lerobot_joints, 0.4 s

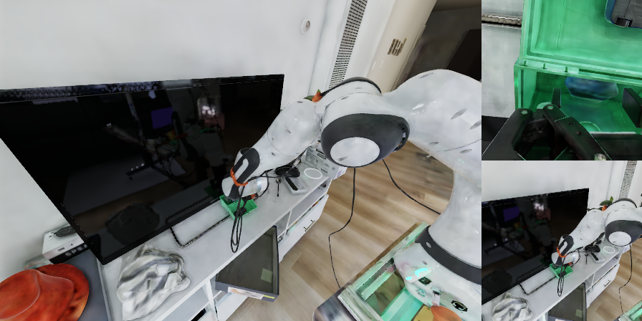R joints 49 63 -21 -96 45 169 -20, 624 299 36, 27 5 -96, -30 95 -4, 66. Camera 49 577 684, 74 -40 -54, -47 -88 2
{"j1.pos": 49.0, "j2.pos": 62.5, "j3.pos": -20.8, "j4.pos": -95.7, "j5.pos": 45.1, "j6.pos": 168.8, "j7.pos": -19.6, "grip.pos": 75}

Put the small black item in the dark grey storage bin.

{"j1.pos": 51.1, "j2.pos": 57.4, "j3.pos": -22.7, "j4.pos": -100.2, "j5.pos": 44.7, "j6.pos": 167.5, "j7.pos": -19.4, "grip.pos": 75}
